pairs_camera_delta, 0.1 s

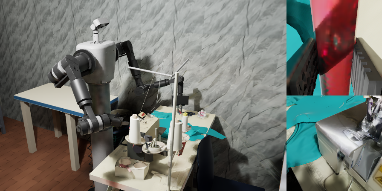R -138 185 1842, 82 16 56, 49 31 -81, 79. L 315 138 2221, -2 99 12, 99 1 13, 21. Camera 984, 0 -94 -34

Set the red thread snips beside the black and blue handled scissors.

R: position x=-20 y=+12 z=-65 rotation rx=-0.1 ry=-0.4 rz=-1.8 grip=+1 | L: position x=+28 y=-2 z=+30 rotation rx=+1.9 ry=-14.8 rz=-6.1 grip=-21
